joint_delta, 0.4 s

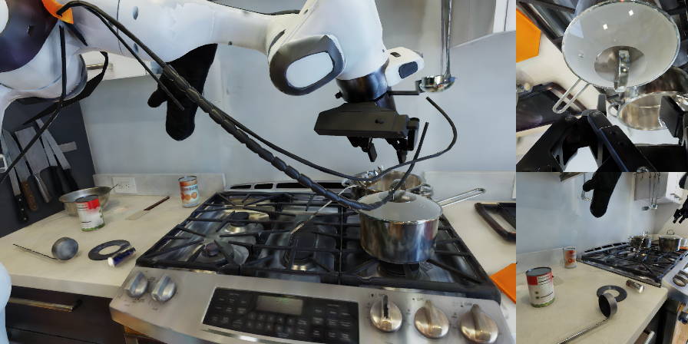R joints 9 18 -52 -96 44 132 -54, 633 -396 271, 55 -7 -84, 12 99 0, 55. Camera -10 -569 426, 76 60 -25, 60 -79 -9

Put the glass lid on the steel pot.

R507487498486498512497499
